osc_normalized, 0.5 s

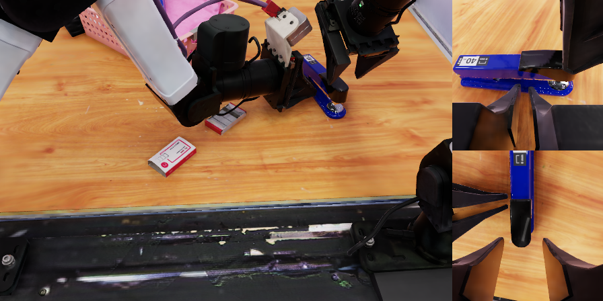R 274 -249 81, 46 13 -88, 25 -97 -1, 48. L 300 -206 31, 34 -93 -12, -94 -34 2, 8. Camera -218 -27 437, 68 -4 -74, -6 -100 0

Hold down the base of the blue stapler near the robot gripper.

[-0.004, 0.001, -0.146, -0.011, -0.003, -0.003, -0.06, 0.008, -0.063, -0.032, 0.000, 0.000, 0.000, 0.83]
